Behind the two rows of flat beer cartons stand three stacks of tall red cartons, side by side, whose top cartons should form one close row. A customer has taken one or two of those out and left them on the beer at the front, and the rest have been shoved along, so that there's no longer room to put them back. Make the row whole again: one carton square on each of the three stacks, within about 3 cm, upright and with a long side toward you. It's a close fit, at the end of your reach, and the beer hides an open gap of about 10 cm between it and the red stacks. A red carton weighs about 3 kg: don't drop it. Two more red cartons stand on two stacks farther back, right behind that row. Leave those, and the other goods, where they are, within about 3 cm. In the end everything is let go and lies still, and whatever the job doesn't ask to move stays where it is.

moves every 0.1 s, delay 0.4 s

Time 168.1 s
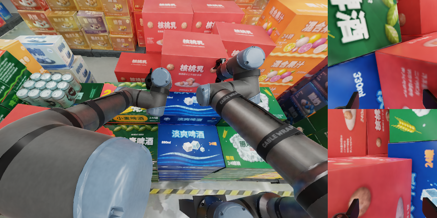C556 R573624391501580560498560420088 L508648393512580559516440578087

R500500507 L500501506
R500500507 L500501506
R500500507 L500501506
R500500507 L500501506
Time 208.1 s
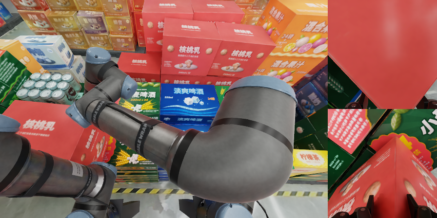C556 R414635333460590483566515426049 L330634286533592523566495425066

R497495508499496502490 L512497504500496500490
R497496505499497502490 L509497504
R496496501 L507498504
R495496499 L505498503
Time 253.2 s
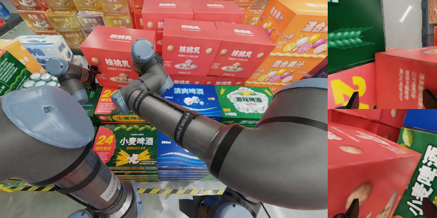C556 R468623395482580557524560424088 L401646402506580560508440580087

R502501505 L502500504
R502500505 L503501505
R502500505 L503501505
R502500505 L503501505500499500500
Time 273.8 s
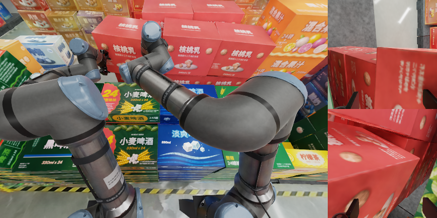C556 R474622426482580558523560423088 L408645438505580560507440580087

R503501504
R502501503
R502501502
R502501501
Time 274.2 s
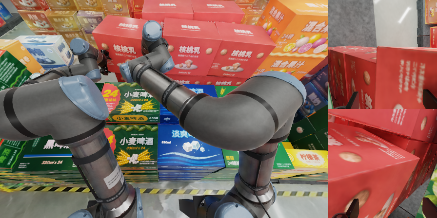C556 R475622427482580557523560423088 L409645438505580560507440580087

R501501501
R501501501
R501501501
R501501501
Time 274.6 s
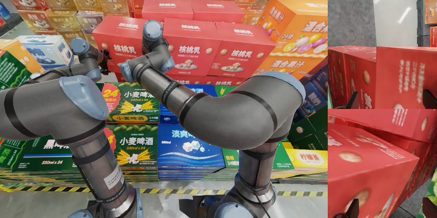C556 R475622428483580557523560423088 L409645438505580560507440580087

R501501500
R501501500
R501501500
R501502500
R501501500
R502501501
R502501502 L501500500
R503501503
R503501504 L502500501
R504501505 L502500501
R504501505 L502500501
R504502505 L502500501
R504502505 L502500501
R504502505 L502500501
R504502505 L502500501
R504501505 L502500501
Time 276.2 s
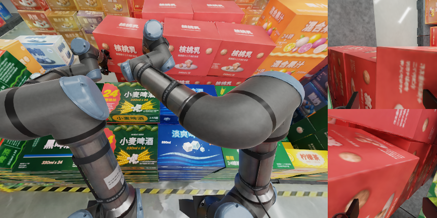C556 R476622429482580557523560423088 L409645438505580560507440580087

R504501505 L502500501
R504501505
R504501505 L501500501
R503501505 L501500501
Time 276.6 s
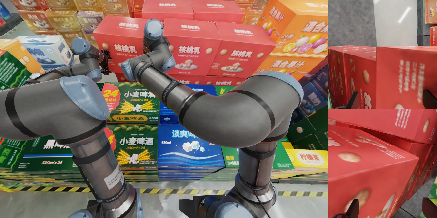C556 R476622430482580557523560423088 L410645439505580560507440580087

R503502505 L501500501
R503502505
R503502504 L501500500
R503502504 L501500500
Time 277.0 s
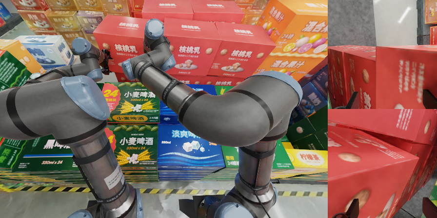C556 R477622431482580558523560423088 L410645439505580560507440580087

R504502504 L501500500
R504502505 L501500500
R504502505 L502500501
R504502505
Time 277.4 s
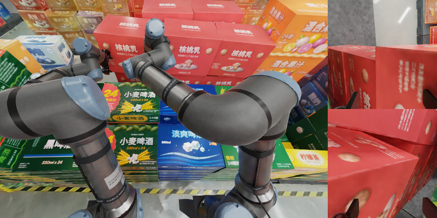C556 R477622432482580558523560423088 L411645439505580560507440580087

R503501505 L502500501
R503501505
R503501505 L502500501
R503501505
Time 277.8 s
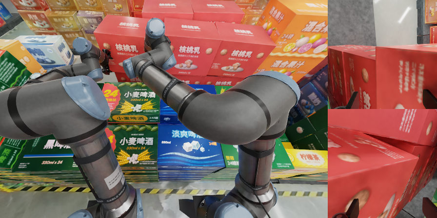C556 R478622433482580558523560423088 L411645439505580560507440580087

R503502505
R503502505 L501500501
R503502504
R503502504 L501500501
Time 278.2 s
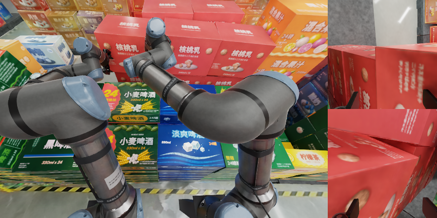C556 R478622434483580558523560423088 L412645440505580560507440580087

R503502504 L501500501
R503502505 L502500501
R503502505 L502500501
R503502505
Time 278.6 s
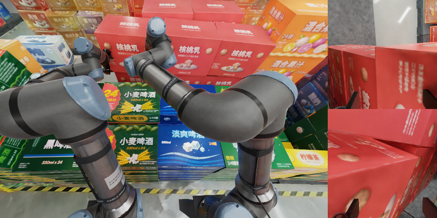C556 R479622435482580558523560424088 L412645440505580560507440580087

R503502505
R503502505 L501500501
R504502504 L501500501
R503502504 L501500501
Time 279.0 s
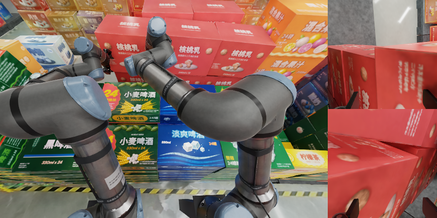C556 R479622436482580558523560424088 L412645440505580560507440580087

R503502504 L502500501
R503502505
R504502505
R503502504
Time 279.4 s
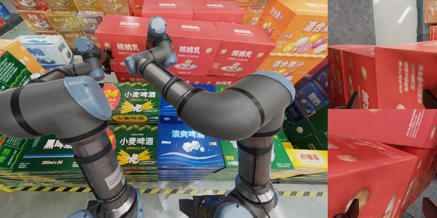C556 R480622437482580558523560424088 L413645440505580560507440580087

R503502503
R502502502
R502502501
R501501501
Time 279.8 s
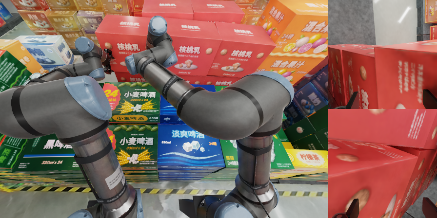C556 R480622438482580558523560424088 L413645441505580560507440580087

R501501501
R501501501
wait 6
R501500494 L500499494
R501499489 L500497488
R502497478 L499495478
R502491470 L497490470
R504487459 L494486460
R507484451 L491483452
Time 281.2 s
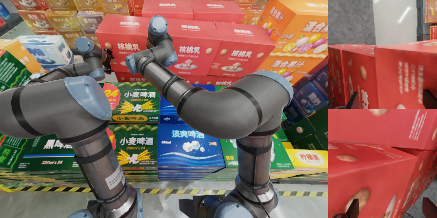C556 R481623438483580557523560423088 L413646440505580560507440580087

R512479443 L486479444
R516476437 L482476439
R520474433 L478474435
R523473431 L475472433
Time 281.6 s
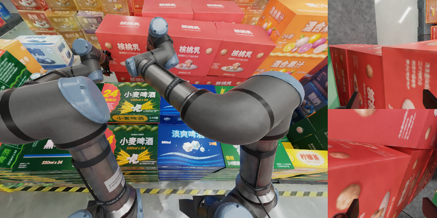C556 R481622432483580557523560423088 L413644434505580559507440580087

R523473434 L475473435
R522474437 L476474438
R520478445 L480478446
R517481452 L483481453
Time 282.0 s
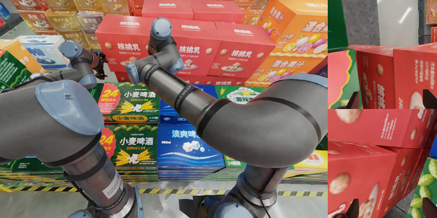C556 R485616418483580557523560423088 L408639420505580560507440580087

R512487466 L488486467
R508492478 L492491479
R504495487 L496494488
R502497493 L498497494
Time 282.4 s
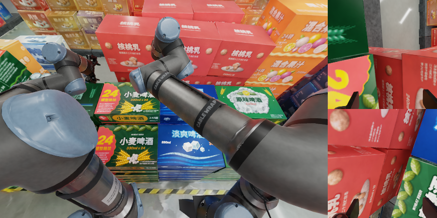C556 R490610403483580557523560423088 L403633405505580560507440580087

R501498496 L500498497
R501499498 L500498498
hold
hold
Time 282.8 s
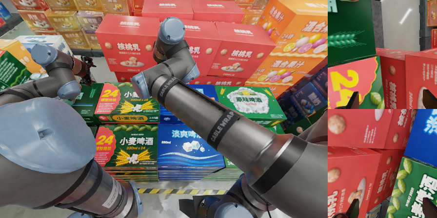C556 R492608396483580557523560423088 L400631399505580560507440580087

hold
hold
hold
hold
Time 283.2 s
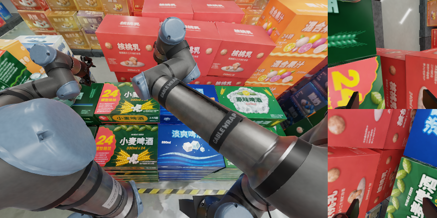C556 R493608396483580557523560423088 L400630398505580560507440580087

hold
hold
hold
hold
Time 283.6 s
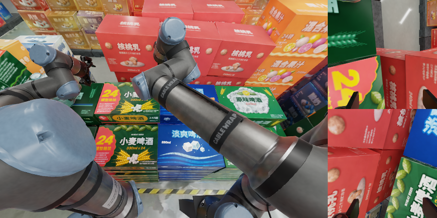C556 R493608396483580557523560423088 L400630398505580560507440580087

hold
hold
hold
hold
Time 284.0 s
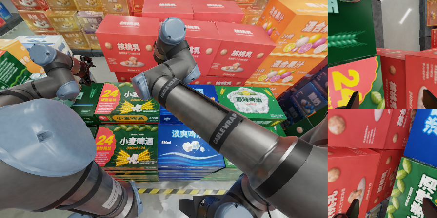C556 R493608396483580558523560423088 L400630398505580560507440580087

hold
hold
hold
hold
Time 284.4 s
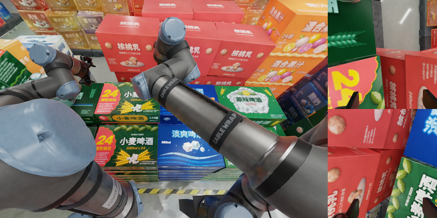C556 R493608396483580558523560423088 L400630398505580560507440580087

done
